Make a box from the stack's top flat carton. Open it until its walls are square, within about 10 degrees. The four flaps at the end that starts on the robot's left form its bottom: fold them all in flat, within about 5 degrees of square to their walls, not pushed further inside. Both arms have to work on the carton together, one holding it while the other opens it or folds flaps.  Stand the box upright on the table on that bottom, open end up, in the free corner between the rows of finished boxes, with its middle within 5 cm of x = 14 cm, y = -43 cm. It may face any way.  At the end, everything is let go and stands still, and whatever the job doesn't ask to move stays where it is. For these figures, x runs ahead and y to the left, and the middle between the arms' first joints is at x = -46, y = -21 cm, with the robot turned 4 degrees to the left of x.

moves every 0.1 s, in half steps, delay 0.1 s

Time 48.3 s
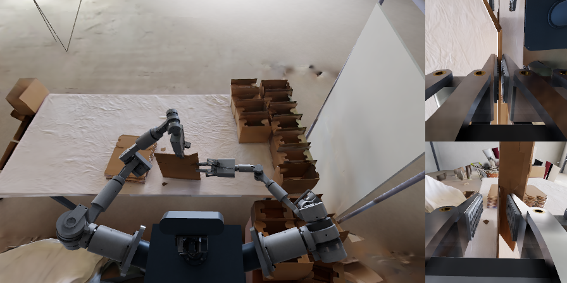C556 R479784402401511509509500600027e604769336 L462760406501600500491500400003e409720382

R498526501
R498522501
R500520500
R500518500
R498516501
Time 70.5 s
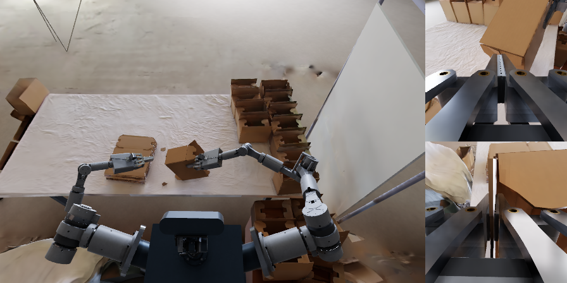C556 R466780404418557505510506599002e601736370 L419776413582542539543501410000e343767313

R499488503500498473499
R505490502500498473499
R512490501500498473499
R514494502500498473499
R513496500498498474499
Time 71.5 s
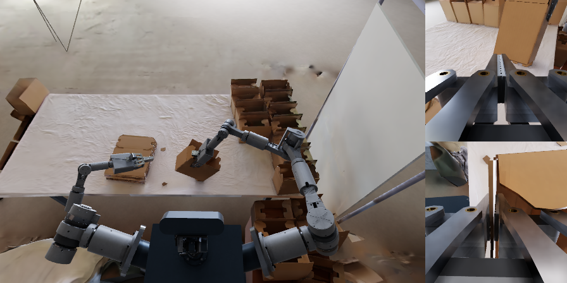C556 R474780403455589500510505599002e581709383 L419776413582542539543501410000e343767313

R511510499501500479499
R508510498501498484499
R506510499502498486499
R506510499502500486499
R506510499500500487499
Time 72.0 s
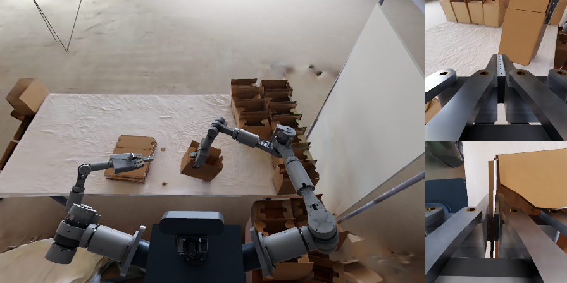C556 R477783403471596500510503599002e570703382 L419776413582542539543501410000e343767313

R506508499501500488499
R504506498500500491499
R513488498501498484499
R524470499502500477499
R511476499502500486499
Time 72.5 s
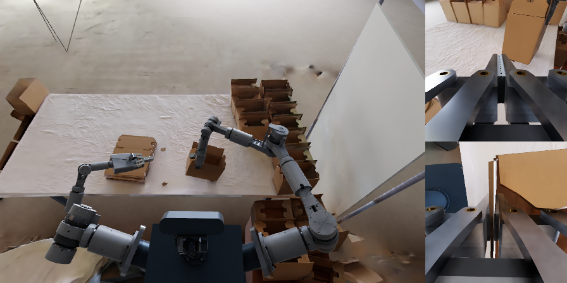C556 R481784403485599500510502599002e563700381 L419776413582542539543501410000e343767313

R500492500
hold
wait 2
R535504520501500497499e521498505
R623518565503500487499e573498519
R724530601502502477499e628496527
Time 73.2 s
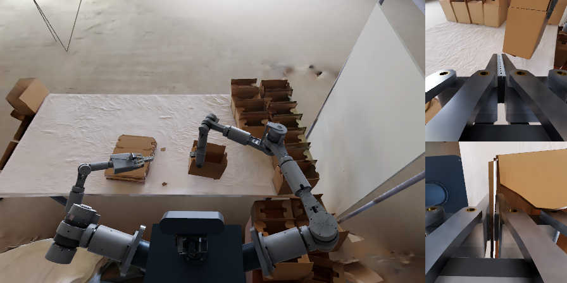C556 R491782408492600501509500600002e567696381 L419776413582542539543501410000e343767313

R782534599498502474499e660494519
R770528571494502476499e652492508
R685516536495504482499e600492498
R575506511499502494499e541496497
R514500502
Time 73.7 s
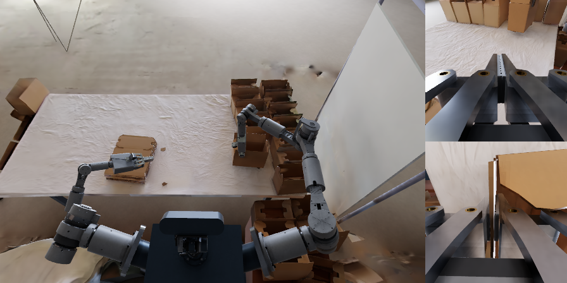C556 R545789423511599499510500599002e594695384 L419776413582542539543501410000e343767313

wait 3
R500502500
R500504500
R500504500
R500506500
R500506500
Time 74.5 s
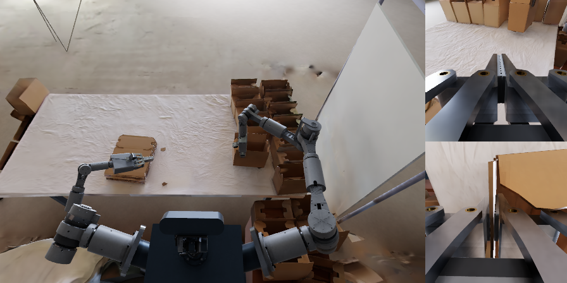C556 R545789423510599499510500600002e595695384 L419776413582542539543501410000e343767313

R500506500
R500506500
R500506500
R500504500
R500504500
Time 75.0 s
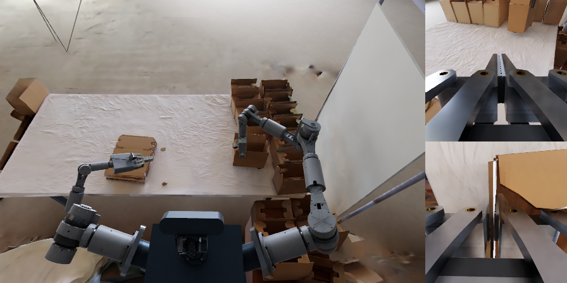C556 R544790423510599499510500600002e595696384 L419776413582542539543501410000e343767313

R500506500
R500506500
R500506500
R500506500
R502506499
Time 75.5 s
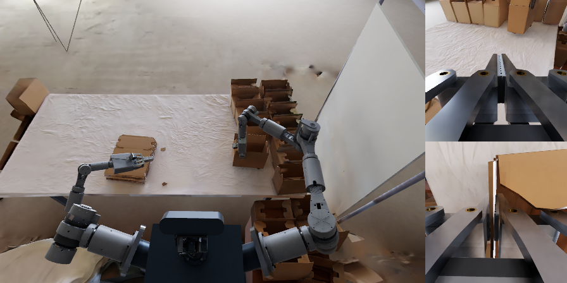C556 R544791423510600499510500600002e595697384 L419776413582542539543501410000e343767313

R500504500
R500504500
R500506500
R500506500
R500506500
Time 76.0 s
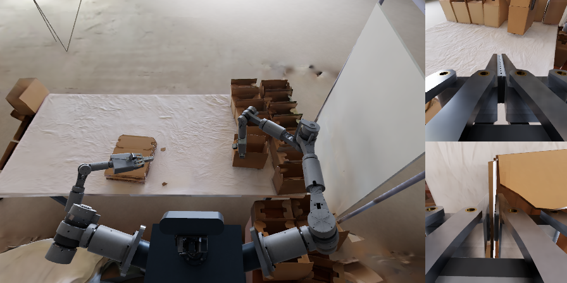C556 R544792423510600499510500600002e595697384 L419776413582542539543501410000e343767313

R500504500
R500504500
R500506500
R502506499
R500506500
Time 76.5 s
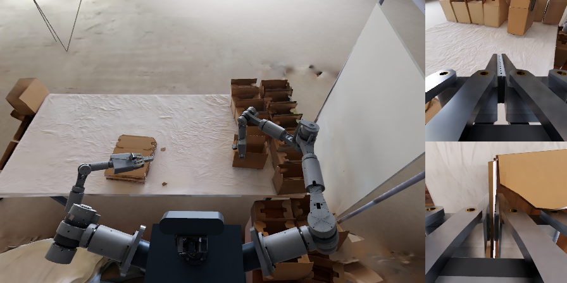C556 R544794423510600499510500600002e595698384 L419776413582542539543501410000e343767313

R500506500
hold
R500502500
R501504502
R501506502
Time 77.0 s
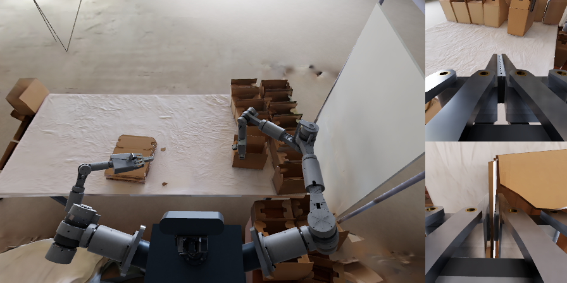C556 R544795423510600499510500600002e595699384 L419776413582542539543501410000e343767313

R500506500
R502506499
R502504499
R500504500
R500504500
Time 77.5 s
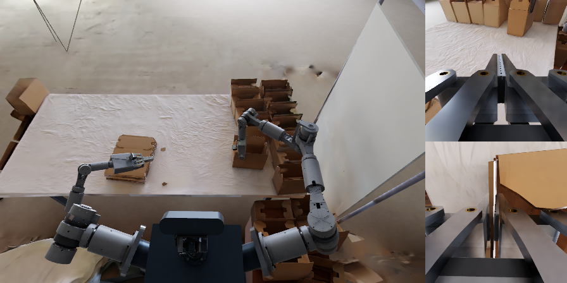C556 R544796423510600499510500600002e595699384 L419776413582542539543501410000e343767313

R500500500
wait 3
R500500500500500500519
R500500500500500500519
R500500500500500500517
R500500500500500500506
hold
hold
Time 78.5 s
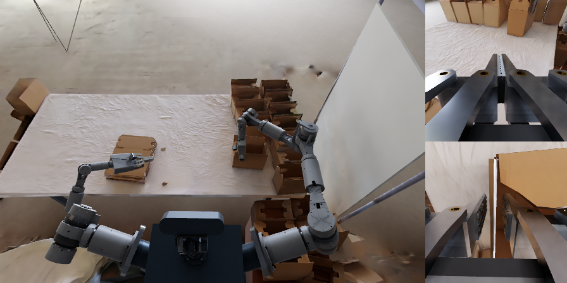C556 R544796423510600499510500600018e595698384 L419776413582542539543501410000e343767313

hold
R504476500
R509450500
R510418502
R507396501
R506390504
R505394504
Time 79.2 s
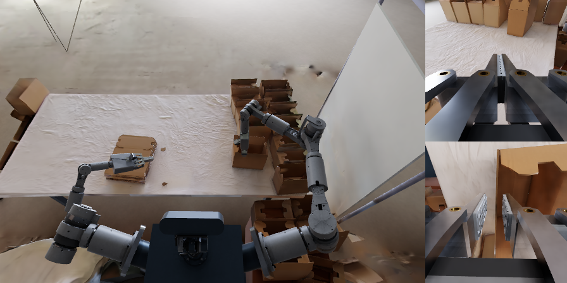C556 R546776423510599498509501600018e598689384 L419776413582542539543501410000e343767313

R502440504
R499484503
hold
hold
hold
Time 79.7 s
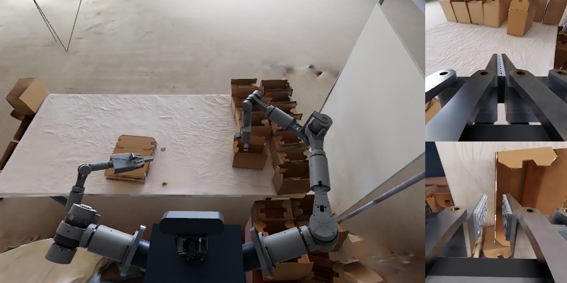C556 R547767423510600499510500600018e598683384 L419776413582542539543501410000e343767313

hold
hold
hold
hold
hold
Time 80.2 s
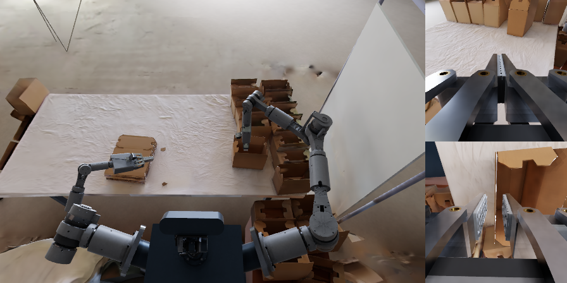C556 R547767423510600499510500600018e598683384 L419776413582542539543501410000e343767313

hold
hold
hold
hold
hold
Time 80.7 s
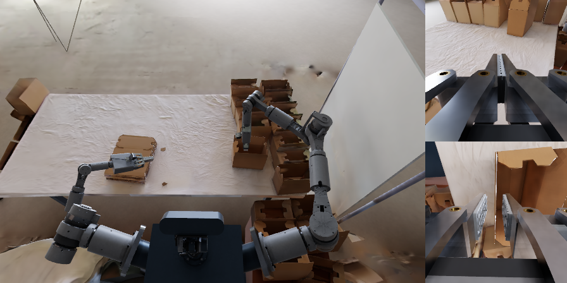C556 R547767423510600499510500600018e598683384 L419776413582542539543501410000e343767313

done
